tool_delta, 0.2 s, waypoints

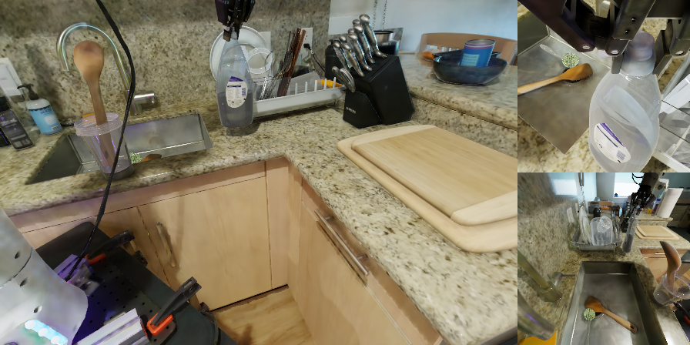R -78 63 793, -28 94 19, 56 0 83, 31. Camera 363, -3 55 84, 100 6 0

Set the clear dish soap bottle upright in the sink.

R509491502500500498469
